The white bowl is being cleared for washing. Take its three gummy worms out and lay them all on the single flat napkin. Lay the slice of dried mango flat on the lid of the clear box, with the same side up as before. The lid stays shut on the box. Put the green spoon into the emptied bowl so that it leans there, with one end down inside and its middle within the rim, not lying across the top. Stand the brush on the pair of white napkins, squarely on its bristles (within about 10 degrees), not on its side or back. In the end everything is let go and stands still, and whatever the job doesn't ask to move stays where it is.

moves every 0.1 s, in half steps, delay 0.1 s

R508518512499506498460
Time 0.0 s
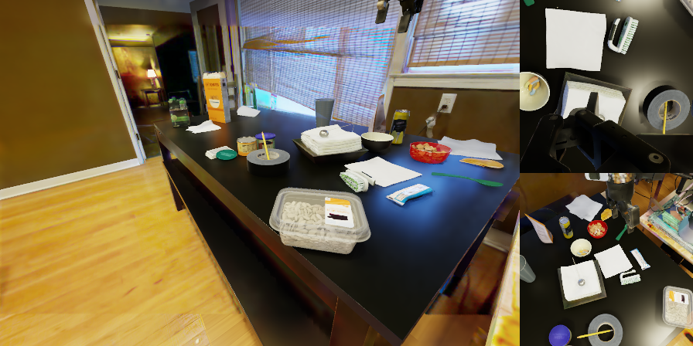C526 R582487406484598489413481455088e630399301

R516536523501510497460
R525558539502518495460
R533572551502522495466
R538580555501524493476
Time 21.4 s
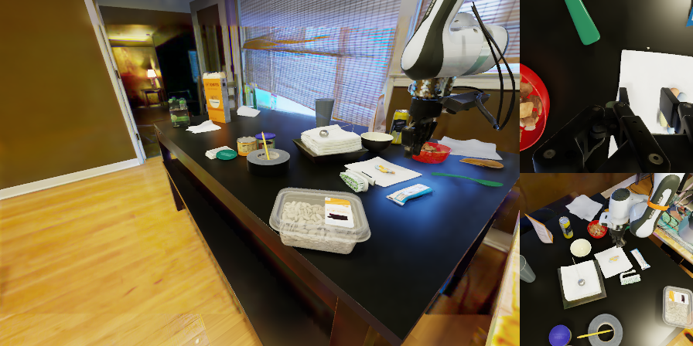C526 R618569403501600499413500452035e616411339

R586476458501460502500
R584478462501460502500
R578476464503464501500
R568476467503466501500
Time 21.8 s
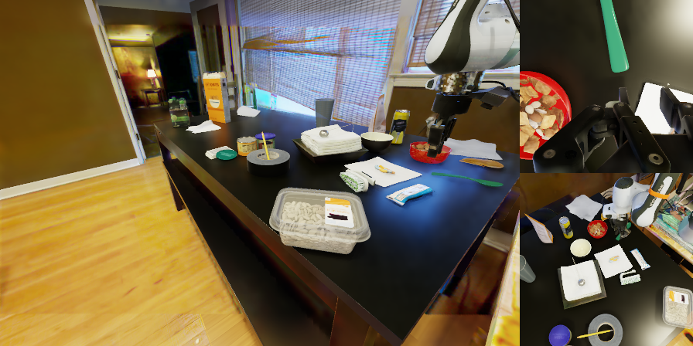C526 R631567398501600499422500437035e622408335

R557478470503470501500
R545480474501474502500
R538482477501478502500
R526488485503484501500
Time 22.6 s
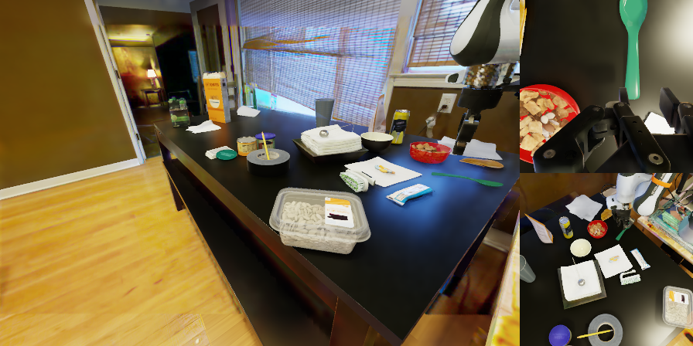C526 R642563393501600499435500424035e627406330

R525490488503488501500
R525490488503488501500
R519492489503490501500
R514492491503492501500
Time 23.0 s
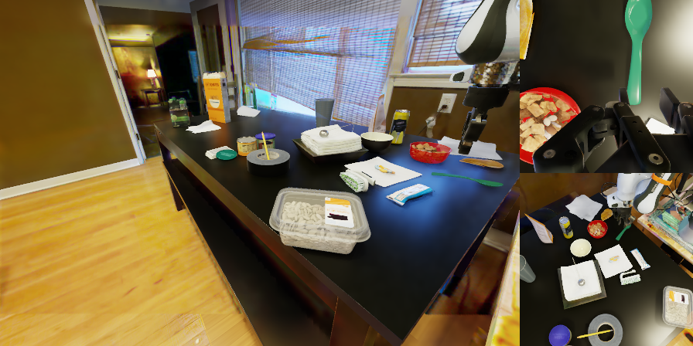C526 R644563393501600499437500422035e627405329

R510494493503494501500
R506494495503494501500
R506496495
R508496494
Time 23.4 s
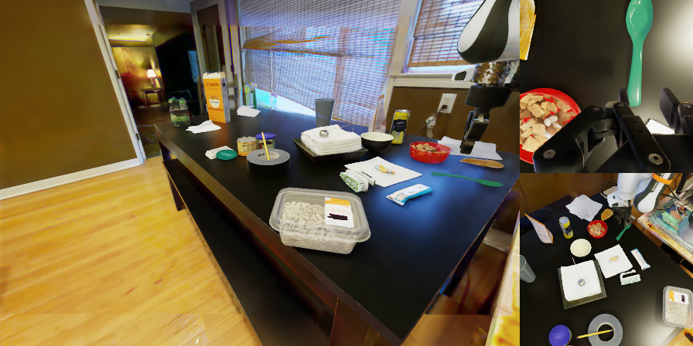C526 R645562392501600499438500421035e628405328

R506496495
R504496498
hold
R495500503
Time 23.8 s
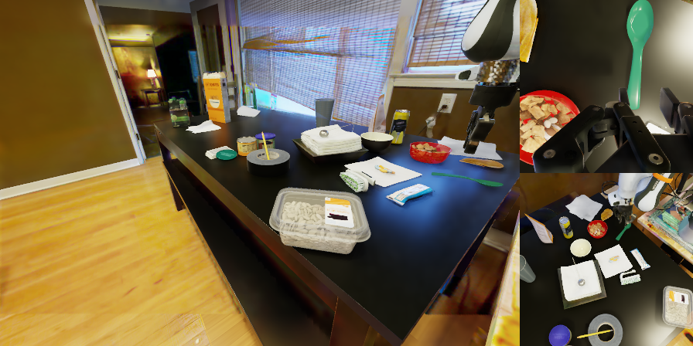C526 R646562391500600499440500420035e628404327

R495502503
R497502504
R502502504
R502502504
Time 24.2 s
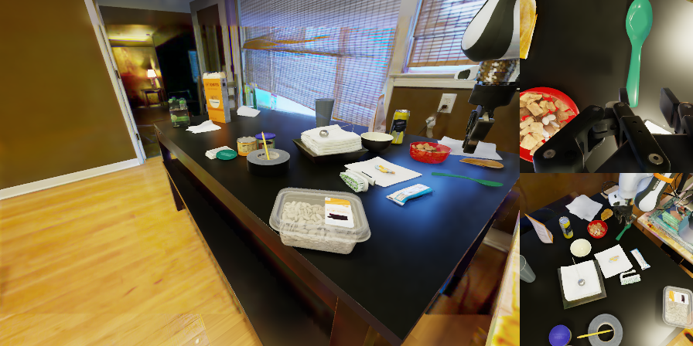C526 R645561391500600500441500420035e628404326

R501502502
R501504502
hold
hold
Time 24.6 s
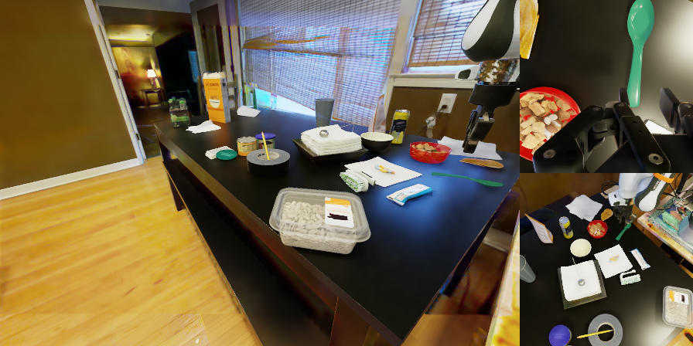C526 R646561391500600500440501420035e628404327

hold
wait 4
R505524496
R508544489498504501500
R513568485
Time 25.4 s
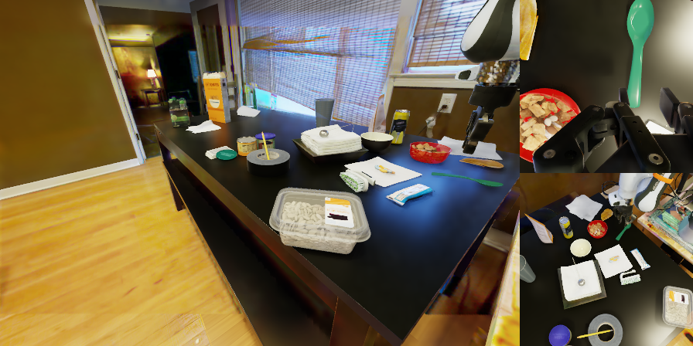C526 R646562391500600501439501421035e628405328

R516580483497502499500
R516572488
R513566494
R509554505
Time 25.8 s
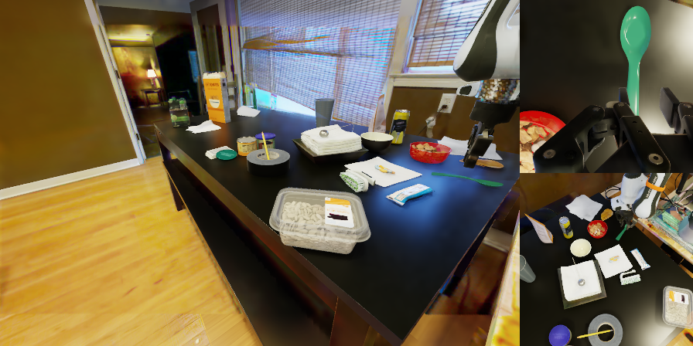C526 R647572388500600500437500422035e629409337

R505546511
R505532515
R505528515
R505524515
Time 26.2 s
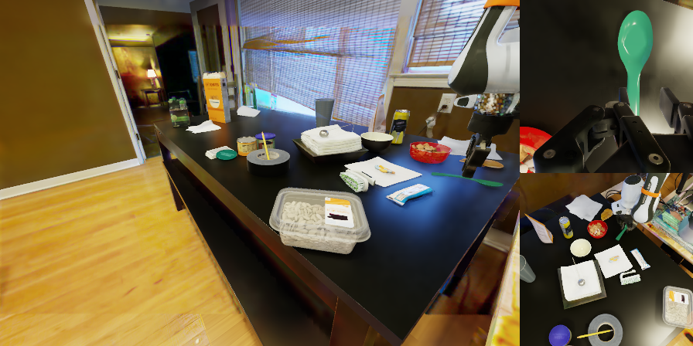C526 R648578387501600499437500422035e631413343

R504522513
R503518512
R503518512
R503520512
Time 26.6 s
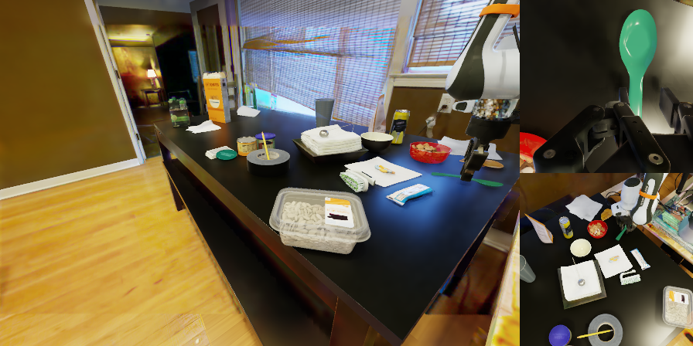C526 R648581387501600499437500422035e632416346

R504518513
R504516513
R504512513
R503508512
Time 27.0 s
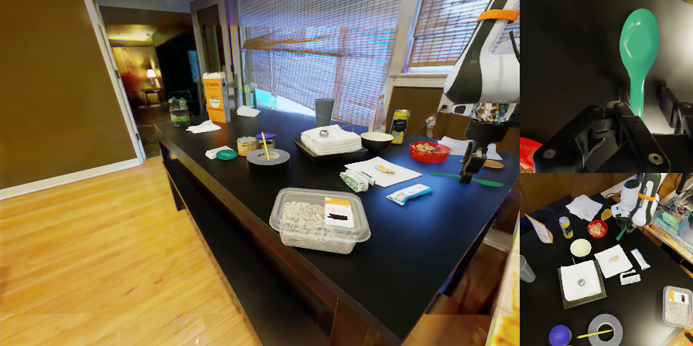C526 R648584387501600499437500422035e633417348

R503504512
R503502512
R503502512
R503502512
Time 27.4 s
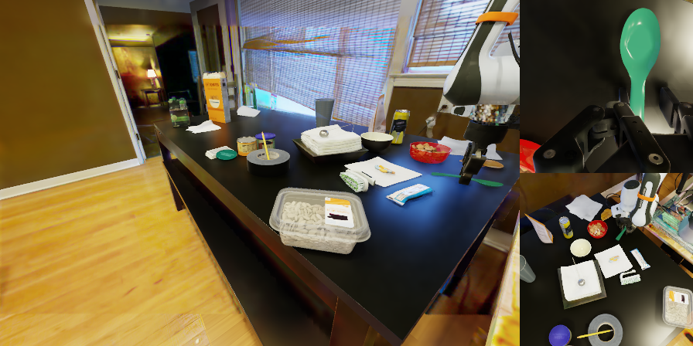C526 R648584387501600499437500422035e633418349

R503502510
R503502505
hold
hold
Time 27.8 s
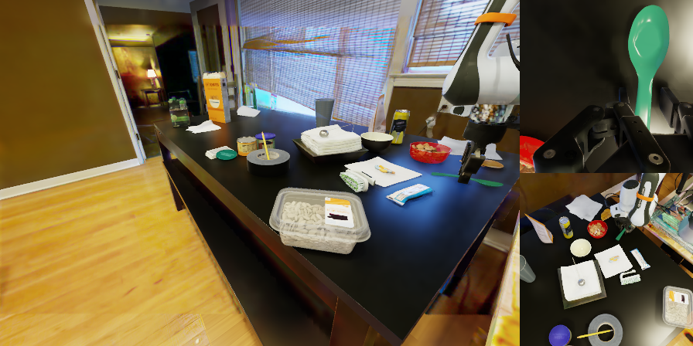C526 R648584389501600500438500422035e633418349

hold
hold
R497500499498502501464
R496500497499502503464
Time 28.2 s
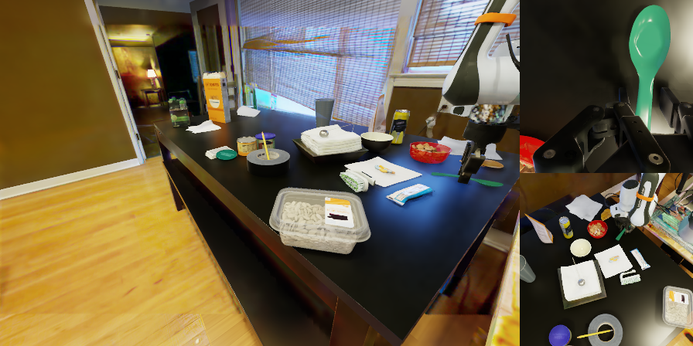C526 R648584389500600500438500422033e633418349

R496498497499502503468
R498498496500500500477
R500498496500500500484
R500498496500500500484
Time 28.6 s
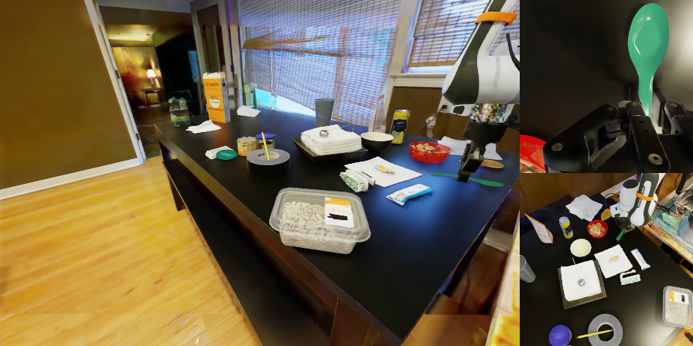C526 R648584389500600500438500422016e634418349

R500498496500500500484
hold
R500486496
R500474496
R500450496
R500428496
R498416496
R494414492
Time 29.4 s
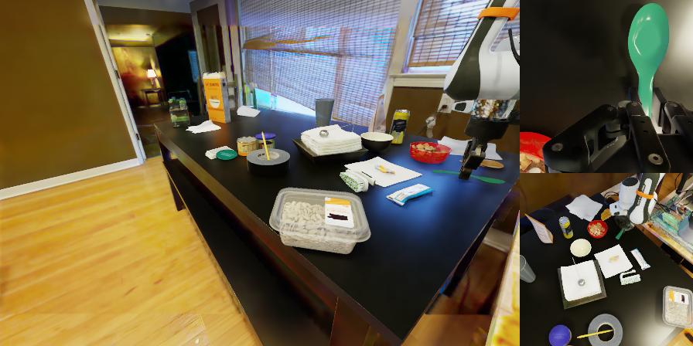C526 R649581390500600500437500422016e633416347

R489434486
R488454479
R489472477
R490482478
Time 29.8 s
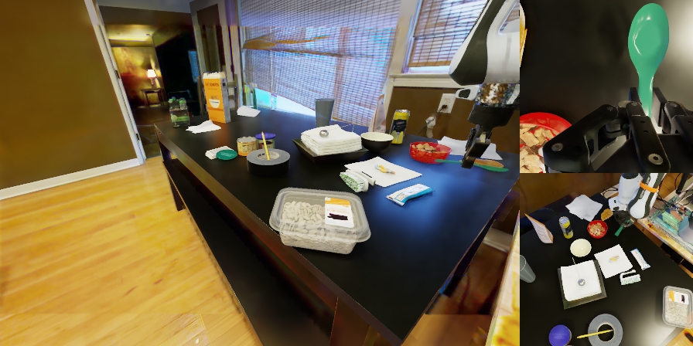C526 R649574391499600501438500421016e630411340

R490484480
R492484484
R491484486
R494486492
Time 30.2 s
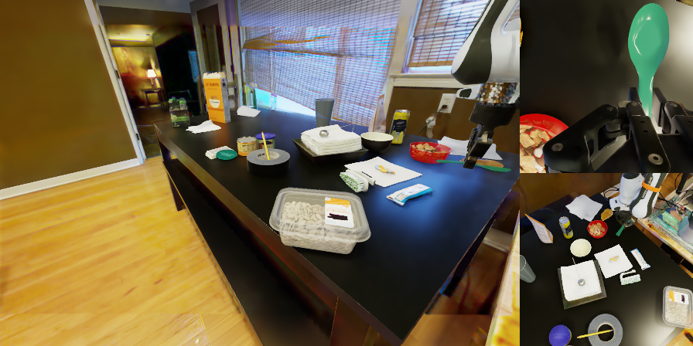C526 R649573389500600500438500421016e630410339

R496490495
R499496498
hold
R503504501
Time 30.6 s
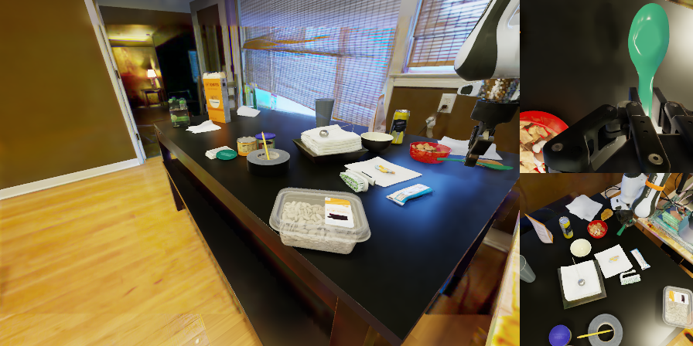C526 R648571388500600500438500422016e629409336

R501504502
R501504502
R501504502
R501504502
R501504502
R501504502
R502504504
R502504504
R501504502
R502504504
R502504504
R502502504
R502502504
R502500504
hold
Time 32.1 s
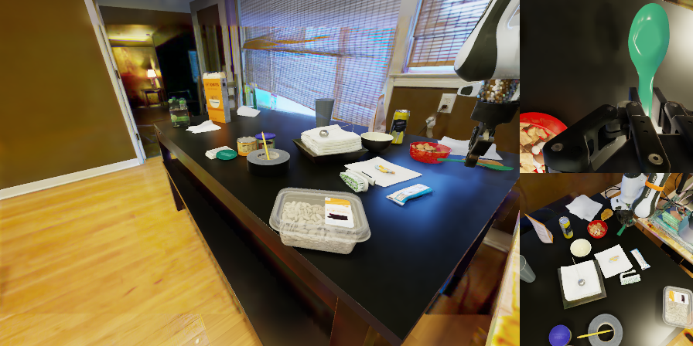C526 R648571388500600500437500422016e629409336

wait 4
R498480505504502503490
R494458512505502506490
R480428536514506515490
R463400558522510523490
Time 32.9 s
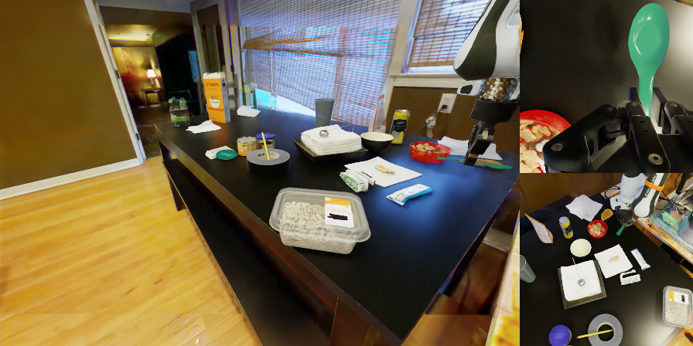C526 R648570390499600501437500422016e629408335

R453406574524508526490
R449422578523506524490
R447444579521504521490
R460466555514502515490
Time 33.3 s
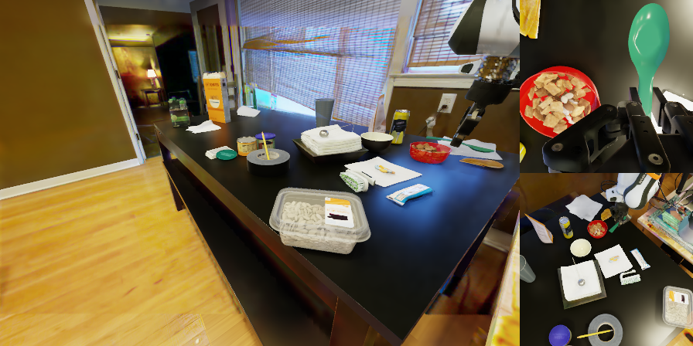C526 R642559401489599512432502426016e629405328

R461482557513502514490
R460490564514504515490
R455494577515504517490
R465500561511502514490
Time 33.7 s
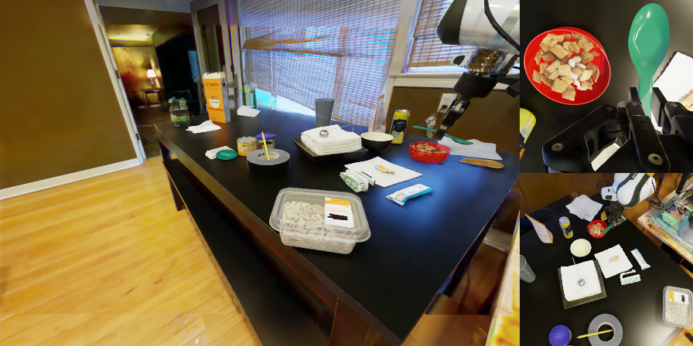C526 R636555410483597520430502428016e628405329

R465504566511502514490
R461504572511502514490
R456502583514504515490
R463502567513502514490
